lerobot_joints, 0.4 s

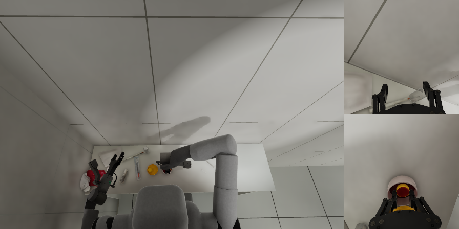R joints 108 7 -128 -105 -83 -50 -3, 296 -15 36, 0 -1 -100, -100 0 0, 24. L joints 52 30 -22 -130 -79 12 -3, 364 285 125, 94 -25 -24, -2 -73 69, 71. Camera 60 -14 1192, 48 -3 -88, -3 -100 2
{"right_j1.pos": 107.8, "right_j2.pos": 7.2, "right_j3.pos": -128.3, "right_j4.pos": -105.2, "right_j5.pos": -82.6, "right_j6.pos": -49.8, "right_j7.pos": -2.9, "right_grip.pos": 34, "left_j1.pos": 52.1, "left_j2.pos": 30.4, "left_j3.pos": -21.7, "left_j4.pos": -129.9, "left_j5.pos": -79.3, "left_j6.pos": 11.8, "left_j7.pos": -3.4, "left_grip.pos": 99}

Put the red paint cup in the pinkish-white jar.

{"right_j1.pos": 106.2, "right_j2.pos": 7.0, "right_j3.pos": -129.3, "right_j4.pos": -104.5, "right_j5.pos": -83.6, "right_j6.pos": -48.8, "right_j7.pos": -2.5, "right_grip.pos": 30, "left_j1.pos": 52.1, "left_j2.pos": 30.4, "left_j3.pos": -21.7, "left_j4.pos": -129.9, "left_j5.pos": -79.3, "left_j6.pos": 11.8, "left_j7.pos": -3.4, "left_grip.pos": 100}
